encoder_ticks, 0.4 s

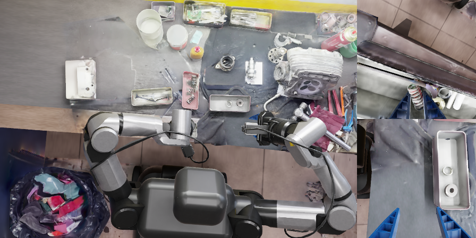R joints 50 -111 -77 -119 50 -74 32, 302 -233 133, 11 41 -91, 99 5 14, 44. L joints 56 169 85 -120 -67 -67 -27, 270 47 23, 0 0 -100, -47 88 0, 14. Camera 246 44 1403, 4 0 -100, 8 -100 0
2620,786,1175,689,2621,1203,2407,44,2683,3972,3016,688,1289,1288,1741,14

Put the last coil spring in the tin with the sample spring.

2620,786,1175,689,2621,1203,2407,45,2655,3951,3044,704,1338,1247,1766,0
